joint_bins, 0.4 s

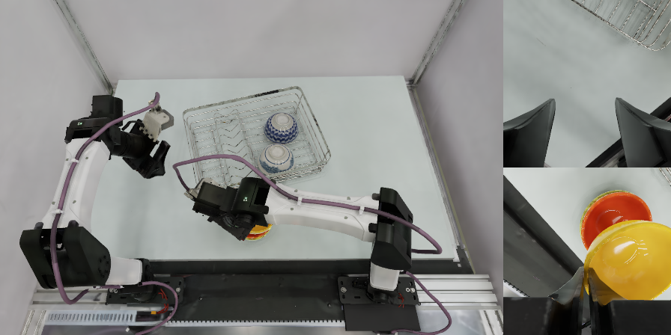R joints 75 103 93 -62 14 16, 125 46 154, 31 22 -92, 82 -56 14, 5. L joints 3 79 75 -63 24 42, 288 278 197, 39 -39 -84, -69 -72 1, 65. Camera -176 -5 945, 51 3 -86, 1 -100 -3

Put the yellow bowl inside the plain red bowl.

127 133 115 146 128 127 0 128 128 128 128 128 128 193
